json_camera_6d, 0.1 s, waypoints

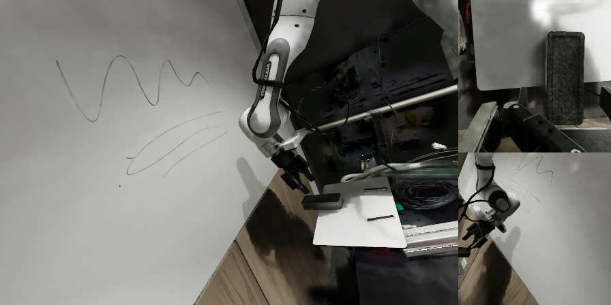R 286 118 651, 68 73 -9, -56 43 -71, 78. Camera 462, -43 -88 -18
{"arm": {"position": [0.286, 0.118, 0.651], "rotation": [0.480, -0.530, -0.699, -0.558, 0.431, -0.710], "gripper": 0.078}}

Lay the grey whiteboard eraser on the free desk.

{"arm": {"position": [0.281, 0.119, 0.647], "rotation": [0.460, -0.535, -0.709, -0.571, 0.433, -0.697], "gripper": 0.078}}
